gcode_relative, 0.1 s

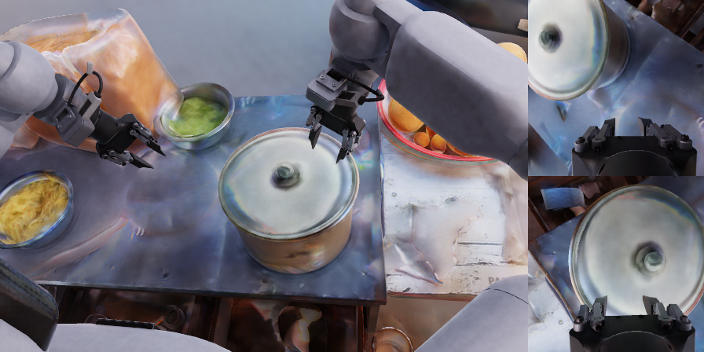R 521 -165 241, 7 23 -97, 49 84 23, 52. L 493 163 255, 24 -29 -93, -59 72 -38, 34. Camera 1 -205 856, 59 19 -78, 12 -98 -15

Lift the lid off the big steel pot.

T1 G91 G1 X-0.1 Y6.5 Z0.7 A-1.4 B0.0 C1.2 S56.6
T2 G91 G1 X-0.8 Y-0.9 Z-0.3 A-0.3 B0.1 C0.0 S34.4
